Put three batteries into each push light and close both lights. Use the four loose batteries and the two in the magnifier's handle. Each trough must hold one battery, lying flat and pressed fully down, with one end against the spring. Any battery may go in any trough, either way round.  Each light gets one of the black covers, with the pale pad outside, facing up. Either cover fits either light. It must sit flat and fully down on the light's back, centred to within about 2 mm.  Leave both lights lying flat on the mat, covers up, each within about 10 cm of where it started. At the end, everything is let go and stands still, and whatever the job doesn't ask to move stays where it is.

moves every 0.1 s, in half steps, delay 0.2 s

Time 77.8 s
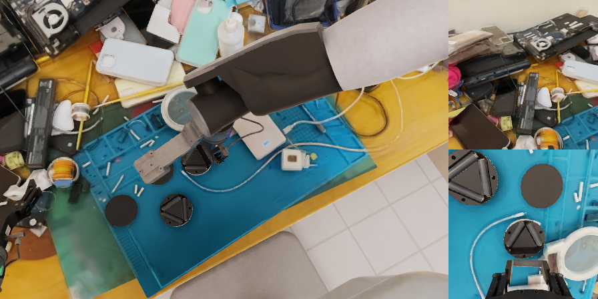C571 R492691316492599512451486586042e565584315 L405673291482558580598502520071e463665179

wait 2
R495506497
R489510495
R489512490
R489512490
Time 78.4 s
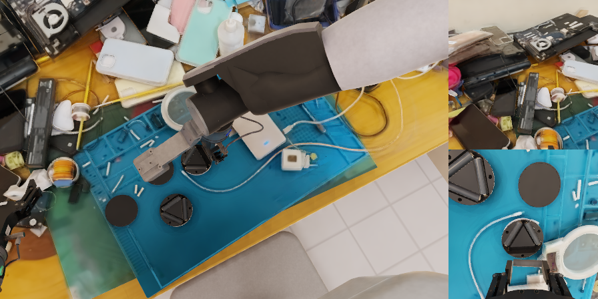C571 R491692316493599512451486586042e564584315 L405673291482558580598502520071e463665179

R492510494e482494496
R495510496e485490495
R499510502
R500510500
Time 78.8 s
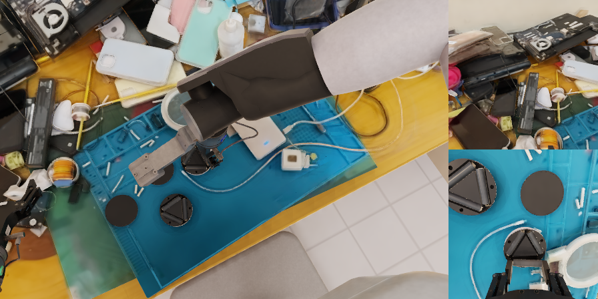C571 R490694315493599512452486586042e562585315 L405673291482558580598502520071e463665179

R501510498
R503508495
R504504493
R504504491
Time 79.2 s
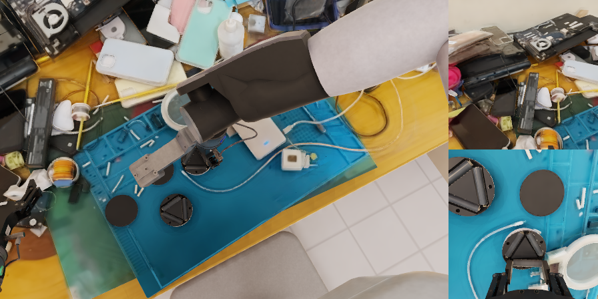C571 R490695315492599512452486586042e561585315 L405673291482558580598502520071e463665179

R504504495491500496500
R502506496482500491500e476488490
R499506506481500489500e468492489
R499504506487500489500
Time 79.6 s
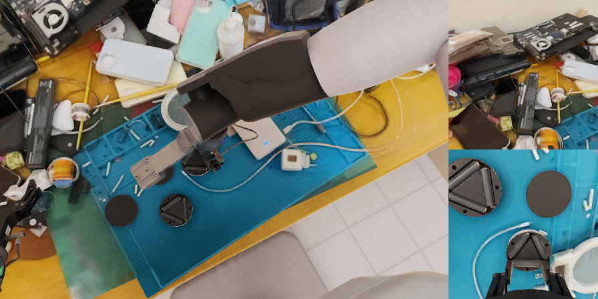C571 R491696313495600505451493587042e560585314 L405673291482558580598502520071e463665179

R497502505495500496514
R500502500500500500507
hold
hold
